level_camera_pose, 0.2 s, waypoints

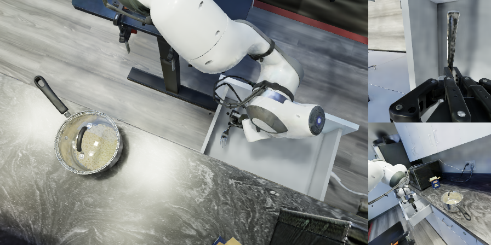R 169 910 226, -40 89 21, 81 46 -37, 7. Camera 823, 0 97 24, 100 0 0
R542727307460589521581546463007

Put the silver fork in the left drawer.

R540737306458589519581546463000
